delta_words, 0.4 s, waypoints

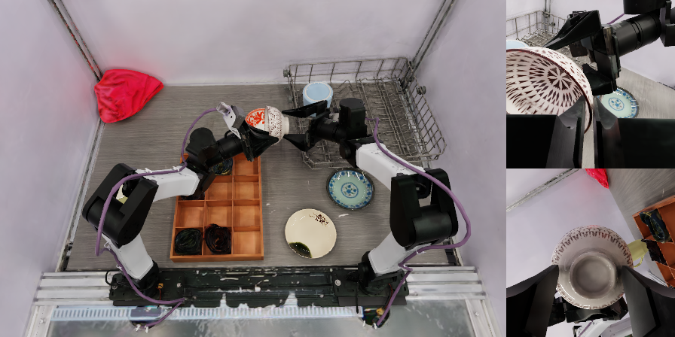R 82 752 570, -75 34 56, 3 87 -49, 66. L 37 732 514, 90 -13 41, 37 -24 -90, 4. Camera 965, -2 87 49, 100 2 0

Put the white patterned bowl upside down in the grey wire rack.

R left 4 down 1 near 4 ccw 1 close 40 L right 1 near 2 tipaway 0 close 4
